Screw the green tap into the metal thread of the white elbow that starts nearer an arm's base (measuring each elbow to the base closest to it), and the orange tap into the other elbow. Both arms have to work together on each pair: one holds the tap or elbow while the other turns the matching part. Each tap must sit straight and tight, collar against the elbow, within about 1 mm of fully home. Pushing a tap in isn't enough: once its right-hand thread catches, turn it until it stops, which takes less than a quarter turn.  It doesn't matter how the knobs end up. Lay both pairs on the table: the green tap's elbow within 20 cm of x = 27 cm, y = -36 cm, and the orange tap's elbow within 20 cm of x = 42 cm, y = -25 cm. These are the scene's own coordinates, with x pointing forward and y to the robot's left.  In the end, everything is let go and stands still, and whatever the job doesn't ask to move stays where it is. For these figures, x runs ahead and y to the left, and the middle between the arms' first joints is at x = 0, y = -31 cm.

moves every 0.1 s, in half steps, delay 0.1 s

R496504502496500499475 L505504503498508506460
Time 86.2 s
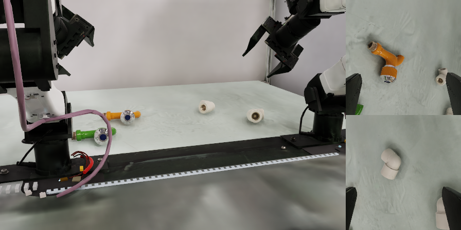C516 R556532498464557574575565487090 L436521462494543590559429538089

R492506504491502499475 L507510507495516511460
R480516510479504495482 L517524517489542526464
R470518518473506493500 L527532527483564542491
R463514528467510491500 L536532536482586553495
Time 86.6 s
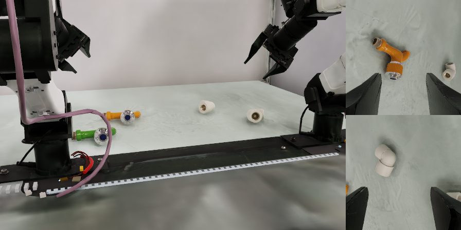C516 R554537498465566567578560482065 L437528463501551586568436537043

R463512535464516492500 L541520542486602561500
R464514533461518489500 L543512543491610565500
R464512533461518489500 L548516539490616566500
R465516529461518489500 L549524535488618565500
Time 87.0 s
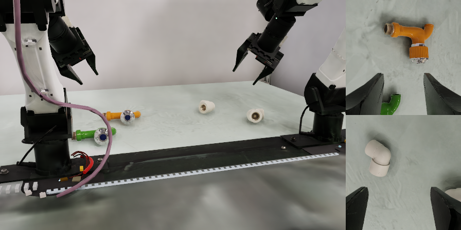C516 R547542502471581551580550467065 L442536470522568570592461509043

R464522526458518490500 L546526533486616564500
R465524522457518489500 L540530531483614564500
R463524520455518487500 L537534527482614563500
R463524520455516487500 L530536524478612565500
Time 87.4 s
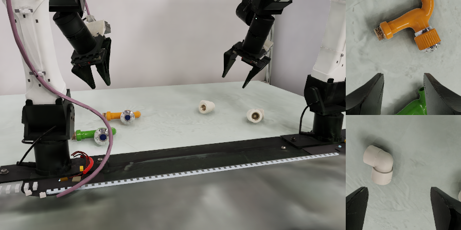C516 R540547507478592533580536452065 L450542477533583545591485460043

R462524515453516486500 L524540522478610565500
R463524510452514485500 L519540521475608566500
R462524505449514486500 L516540519472608566500
R463522500449514488500 L512536518473604565500
